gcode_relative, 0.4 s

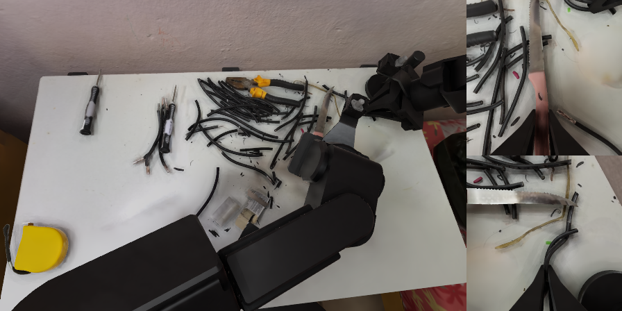R 573 -256 13, 20 47 -86, 92 -39 0, 4. L 479 -128 24, 46 -24 -86, -46 -89 0, 14. Camera 329 79 459, 34 -12 -93, -9 -99 10

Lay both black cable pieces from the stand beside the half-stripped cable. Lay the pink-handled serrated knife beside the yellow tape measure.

T1 G91 G1 X-3.6 Y1.2 Z14.4 A-0.2 B0.0 C0.1 S0.0
T2 G91 G1 X-42.4 Y71.4 Z27.1 A0.0 B0.2 C1.1 S8.2
